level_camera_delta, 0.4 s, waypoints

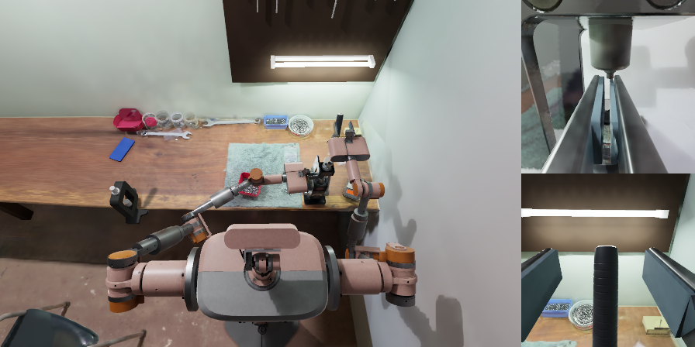R 331 877 713, -4 0 100, 100 -1 4, 55. L 268 1075 593, 100 0 10, 10 0 -100, 3. Camera 1301, 0 87 49, 100 0 0

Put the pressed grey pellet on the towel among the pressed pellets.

R501500500500500500499 L500497500500501500499
